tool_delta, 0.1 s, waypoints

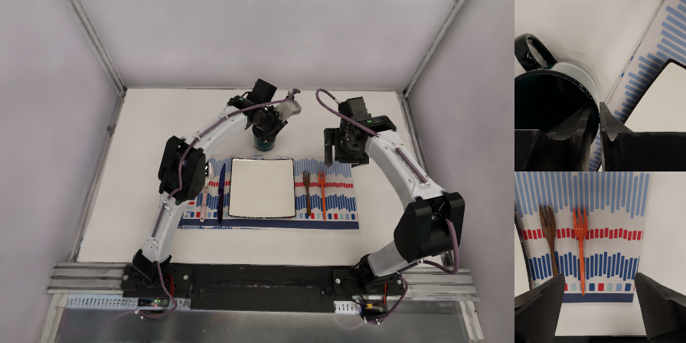R 247 795 482, 1 92 40, 100 -1 -1, 69. L 47 860 620, 51 82 25, 44 0 -90, 5. Camera 942, 0 87 49, 100 0 0

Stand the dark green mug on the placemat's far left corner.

R500500500501500499501 L526498445499500501495
